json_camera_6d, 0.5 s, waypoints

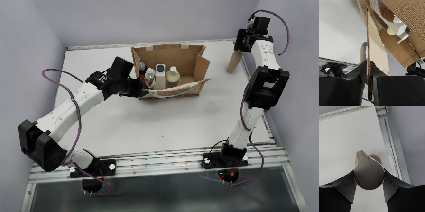R 436 -313 952, 14 -37 92, 98 15 -9, 48. L -57 -68 778, 39 0 92, 17 -98 -7, 6. Camera 866, -1 -46 -89
{"right": {"position": [0.436, -0.313, 0.952], "rotation": [0.107, -0.919, -0.381, 0.985, 0.150, -0.087], "gripper": 0.048}, "left": {"position": [-0.057, -0.068, 0.778], "rotation": [-0.906, -0.186, 0.381, 0.171, -0.983, -0.073], "gripper": 0.006}}

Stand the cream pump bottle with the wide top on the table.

{"right": {"position": [0.440, -0.300, 0.950], "rotation": [0.120, -0.926, -0.359, 0.983, 0.161, -0.085], "gripper": 0.070}, "left": {"position": [-0.057, -0.068, 0.778], "rotation": [-0.906, -0.186, 0.381, 0.171, -0.983, -0.073], "gripper": 0.000}}
